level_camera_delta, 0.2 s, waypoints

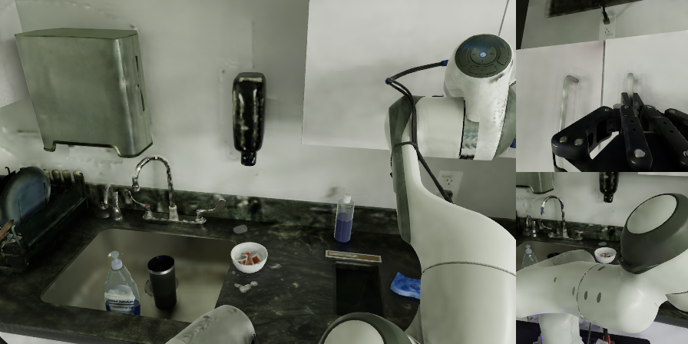R 448 268 813, 40 51 77, -89 1 45, 9. Camera 835, 0 45 89, 100 0 0

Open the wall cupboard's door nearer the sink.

R497493491501503501491
